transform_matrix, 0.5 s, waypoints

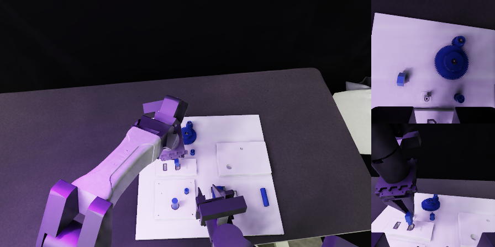R 303 -76 87, 99 10 -9, 10 -100 0, 35. L 424 -7 55, 45 -15 -88, -1 -99 16, 9. Camera 14 7 814, 57 -6 -82, -11 -99 0
right matrix: 0.093 0.097 0.991 0.303 0.005 -0.995 0.097 -0.076 0.996 -0.004 -0.093 0.087; gripper: 0.035
left matrix: 0.893 -0.006 0.450 0.424 0.067 -0.987 -0.146 -0.007 0.445 0.160 -0.881 0.055; gripper: 0.009

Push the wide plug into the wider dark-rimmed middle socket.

right matrix: 0.090 0.099 0.991 0.303 0.001 -0.995 0.099 -0.074 0.996 -0.008 -0.090 0.089
left matrix: 0.905 -0.050 0.422 0.421 0.043 -0.977 -0.209 -0.006 0.422 0.207 -0.882 0.051; gripper: 0.000
